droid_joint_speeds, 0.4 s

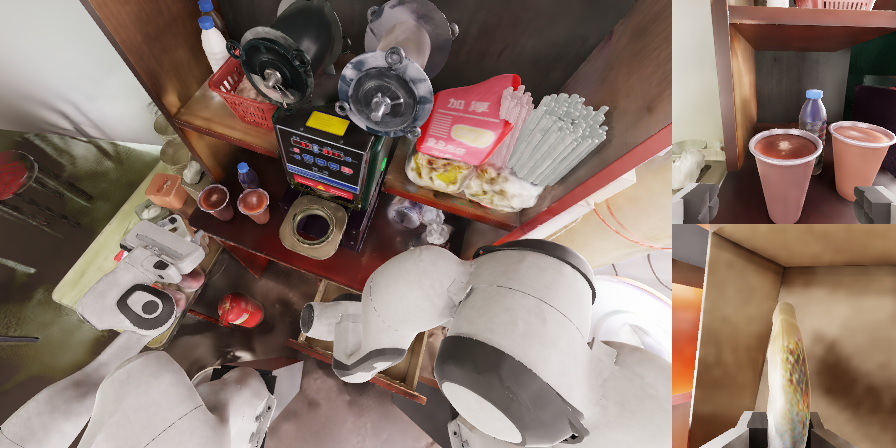R joints 43 43 15 -130 -41 121 -42, 208 -44 114, 3 -71 -70, -4 70 -71, 11. L joints -41 -90 124 -153 55 180 111, 399 529 307, 92 -31 -24, -32 -95 0, 77. Camera 138 82 991, 42 4 -91, 11 -99 0

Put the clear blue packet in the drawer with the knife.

[0.01, 0.09, -0.02, 0.06, -0.04, 0.02, 0.02, 0.88, 0.00, 0.00, 0.00, 0.00, 0.00, 0.00, 0.00, 0.00]
